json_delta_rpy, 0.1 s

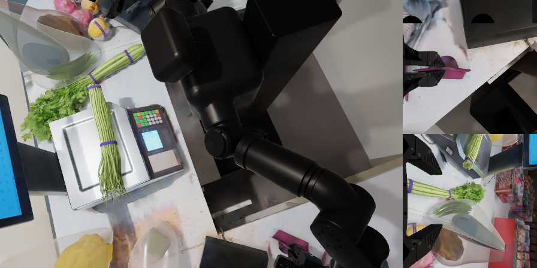R 266 -444 261, 74 34 -58, 40 -92 -3, 108. L -134 653 78, -10 -10 -99, -68 -72 15, 9. Camera 118 331 1054, -8 -22 -97, -94 34 0

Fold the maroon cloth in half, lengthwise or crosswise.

{"left": {"position": {"x": 1.3, "y": 1.4, "z": -2.2}, "rotation": {"roll": -0.1, "pitch": 0.1, "yaw": -0.1}, "grip": 0.00}}
